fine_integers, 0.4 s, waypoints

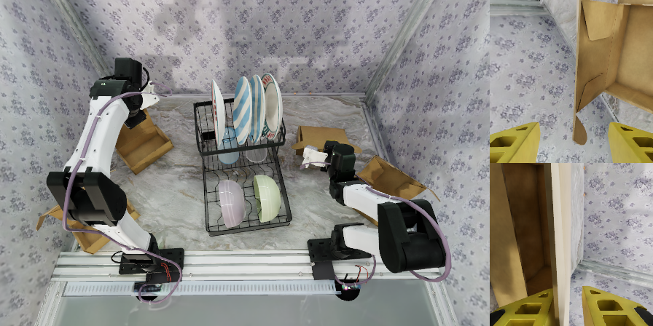R 339 -321 113, 91 -15 -39, 39 -6 92, 15. L 410 357 264, 47 46 -75, -55 -51 -66, 45. Camera -141 9 852, 50 -3 -86, -6 -100 -1
33878,-32146,11263,15897,13603,8877,1484,41027,35696,26395,-22535,9679,-3476,4481

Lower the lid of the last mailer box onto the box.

33883,-32145,11143,15894,13599,8881,940,41017,35702,26398,-22545,9695,-3466,4472
